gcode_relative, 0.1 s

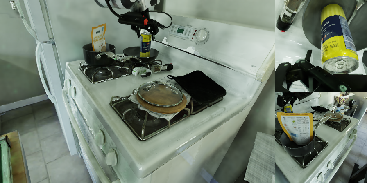R 785 263 162, 46 14 -88, -29 96 0, 88. Camera 222 -372 353, 54 65 -53, 79 -61 5

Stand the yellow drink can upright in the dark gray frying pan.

G91 G1 X-2.5 Y-0.6 Z3.9 A0.0 B0.0 C0.0 S87.9
